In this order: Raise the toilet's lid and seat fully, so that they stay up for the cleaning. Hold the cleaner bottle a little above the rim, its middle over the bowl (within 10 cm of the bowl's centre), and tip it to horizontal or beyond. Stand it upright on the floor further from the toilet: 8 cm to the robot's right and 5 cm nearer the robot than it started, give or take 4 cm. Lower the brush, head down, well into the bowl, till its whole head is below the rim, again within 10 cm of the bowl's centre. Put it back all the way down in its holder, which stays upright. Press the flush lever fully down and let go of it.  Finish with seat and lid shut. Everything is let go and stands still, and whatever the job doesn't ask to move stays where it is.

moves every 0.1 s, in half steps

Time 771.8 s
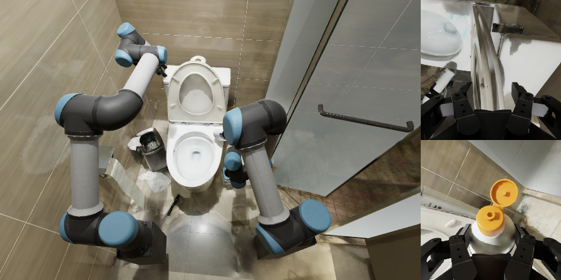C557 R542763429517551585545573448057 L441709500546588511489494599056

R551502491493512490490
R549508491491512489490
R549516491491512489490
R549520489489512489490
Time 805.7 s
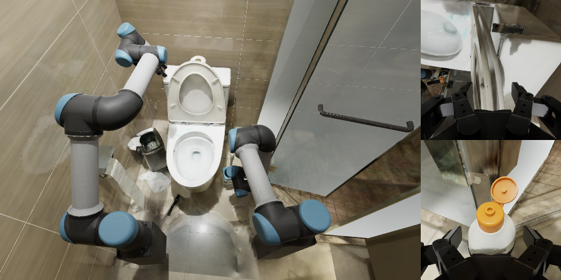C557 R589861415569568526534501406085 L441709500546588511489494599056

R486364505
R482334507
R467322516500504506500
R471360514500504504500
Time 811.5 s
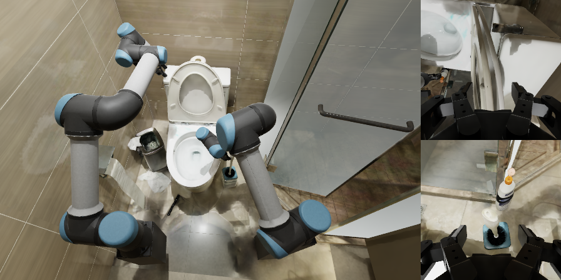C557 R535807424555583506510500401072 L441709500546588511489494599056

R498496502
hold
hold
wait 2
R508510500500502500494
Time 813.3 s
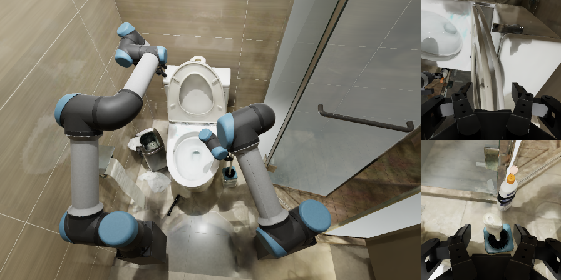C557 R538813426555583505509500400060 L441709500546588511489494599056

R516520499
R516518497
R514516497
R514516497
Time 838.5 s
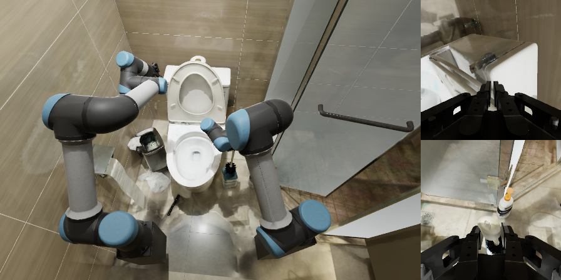C557 R541787425556583507512501401025 L430722500533580550527441576004

R504550500500504500490 L490508499514508505500
R504548500 L490508499514508505500
R504548502 L490514499512506505500
R502548502 L492520502510506505500
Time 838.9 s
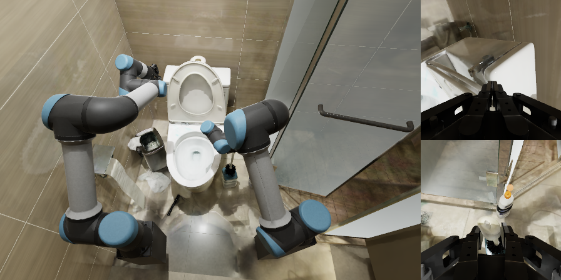C557 R542793425556583507511501401025 L430722500533578553531438572002

R502548502 L494526502510504505498
R502550500 L494530502508504504498
R502550500 L494532502508504504498
R502550500 L494532502508504504498
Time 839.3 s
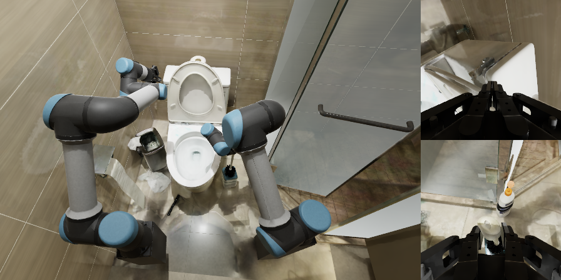C557 R541799425556583506510501401025 L429725501533576556533435569002

R502550500 L494532504508504504498
R502548500 L496532504508504504498
R502536500 L496526502506504502498
R502534500 L498526502
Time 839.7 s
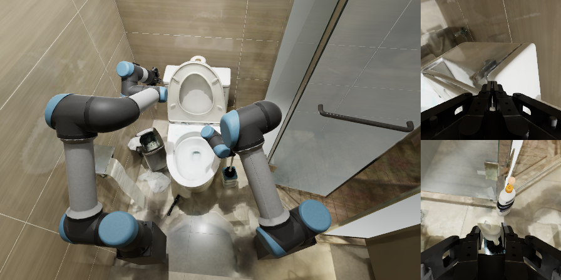C557 R542805425556583506510501401025 L429727501533575558536434566002

R502532500 L498526502
R502532500 L500526502
R502532502 L500526502
R502530502 L500524502
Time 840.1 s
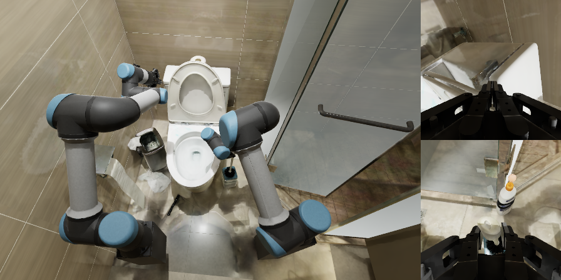C557 R542808425556583506510501401025 L429729501533574558536433565002

R502528502 L500524500
R502526500 L500522500
R502524500 L500520500
R502522500 L502518500
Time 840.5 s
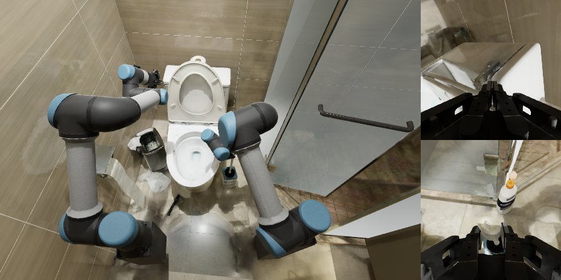C557 R541812425556583506510501401025 L429731501533574558536433565002

R502518500 L502518500
R502516500 L502518500
R502514500 L502516500
R502514500 L502516500
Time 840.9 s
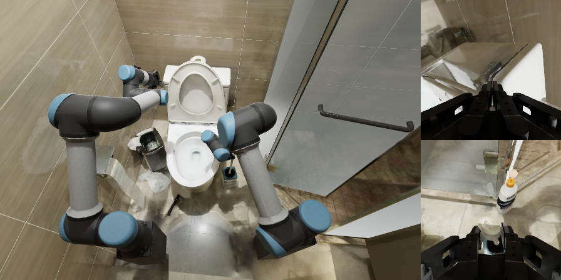C557 R541814425556583506510501401025 L429732502533574558536433565002

R502512500 L502516500
R502512500 L502514500
R502510500 L502514500
R502510500 L502514500
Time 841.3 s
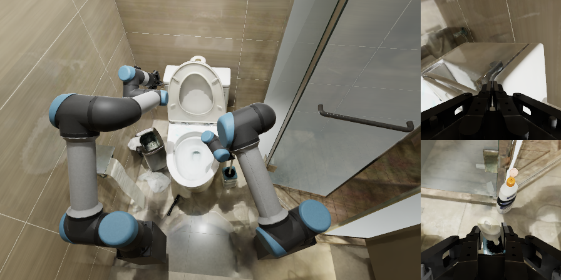C557 R542815425556583506510501401025 L429733502533574558536433565002

R502510502 L502512500
R502510502 L502512500
R502508502 L502512500
R502508500 L502512500
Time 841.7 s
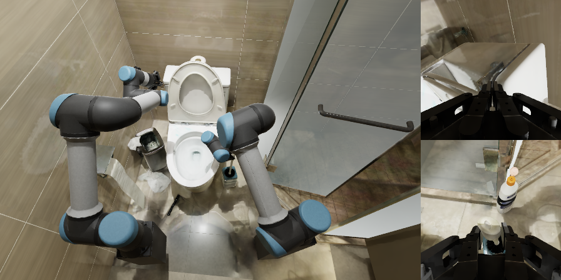C557 R541816425556583506510501401025 L429734502533574558536433565002

R502508500 L504512500
R502508500 L502510502
R502508500 L502508502
R502508500 L502504502
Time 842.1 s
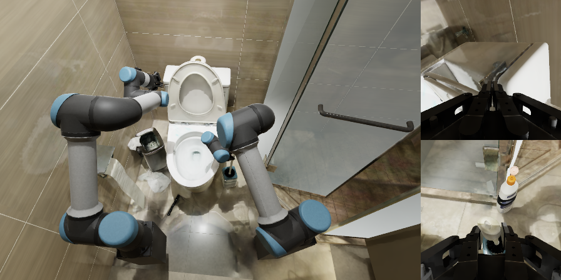C557 R541817425556583506510501401025 L429735502533575558536433565002

R502506500
R502504500
R504504500
R504504498 L500496502
R504504498 L500496502
R504504498
R504504498
R504504498
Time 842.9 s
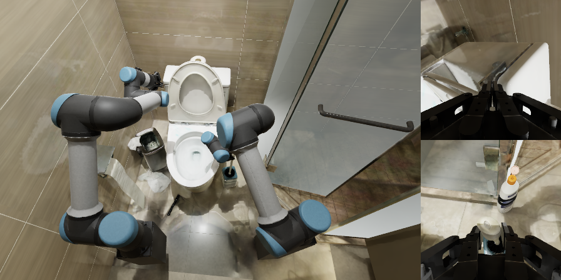C557 R541817425556583507510501401025 L429735502533575558536433565002

R504504498
R504504498
R504504498498500500537
R504504498498500500537
R504504498498500500537
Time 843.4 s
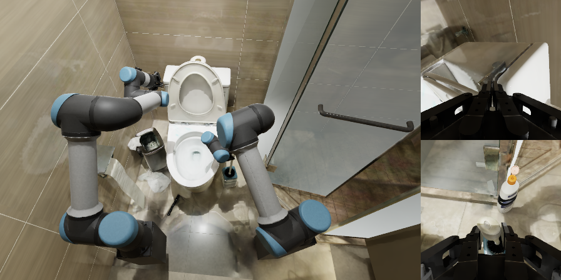C557 R541817425556583507510501401028 L429735502533574558536433565002

R504504498500500500537
R504504498500500500531
R504502498500500500516
hold
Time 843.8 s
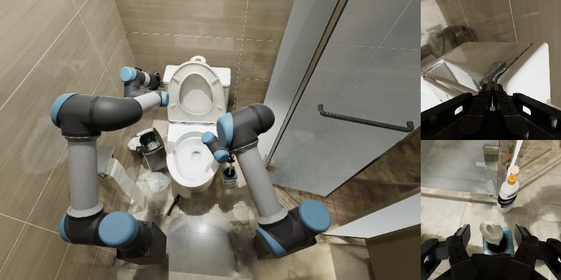C557 R542818425555583507510501401062 L429735502533575558536433565002

hold
hold
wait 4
R492454502500500500509
R488410501500500500509
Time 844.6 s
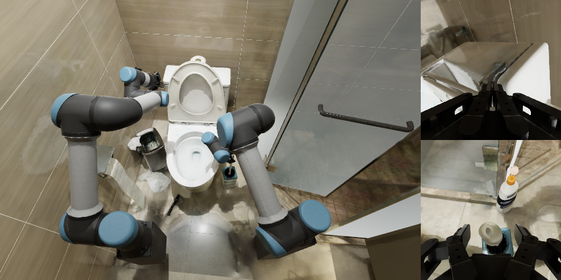C557 R542817425556583506510501401062 L429735502533575558536433565002

R504374492500494500514
R523354481500486500514
R536380476500484500511
R544410475500482500509
